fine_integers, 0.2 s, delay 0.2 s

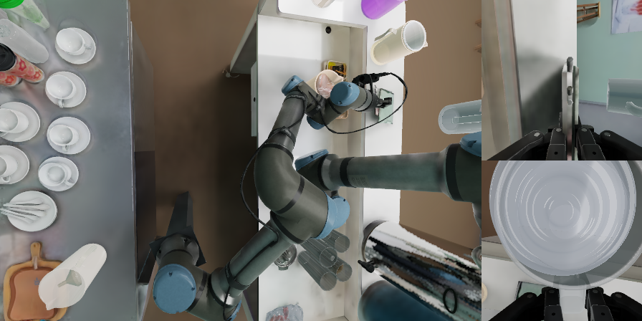R 114 -901 467, 0 -3 -100, -99 16 0, 27. L 260 -687 250, -31 -87 -40, -14 -37 92, 10. Camera 353 87 972, -13 -20 -97, -33 -92 23
11417,-90075,46708,20237,-23755,303,2716,26011,-68653,25043,19544,-3434,-2153,1019

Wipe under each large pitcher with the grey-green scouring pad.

11418,-90073,46706,20236,-23753,293,39,28784,-69993,24329,19655,-3351,-2217,0
